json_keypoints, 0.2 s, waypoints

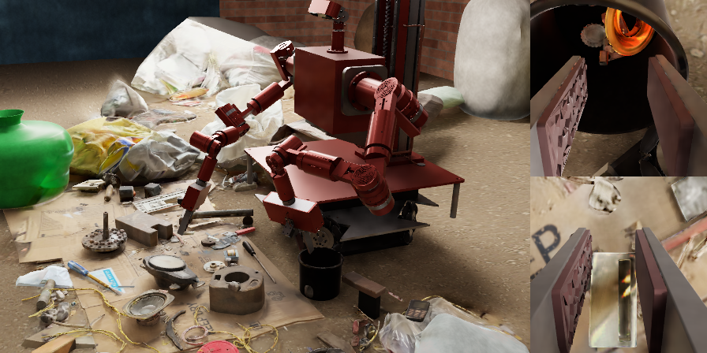R 517 -71 65, 42 1 -91, -46 -86 -22, 20. L 249 339 151, -36 -12 -92, 46 -88 -7, 28. Camera 866 1674 898, -33 -88 -34, -94 35 0
{"right": {"points": [466.7, -72.3, 174.4, 525.9, -53.9, 69.8, 507.8, -87.9, 61.0]}, "left": {"points": [292.5, 353.3, 261.8, 259.8, 317.5, 149.4, 237.8, 359.9, 152.5]}}

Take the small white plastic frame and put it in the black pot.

{"right": {"points": [456.9, -63.8, 197.0, 507.2, -48.2, 88.7, 494.8, -62.7, 82.7]}, "left": {"points": [294.4, 353.0, 262.9, 261.8, 316.9, 150.6, 239.8, 358.8, 153.5]}}
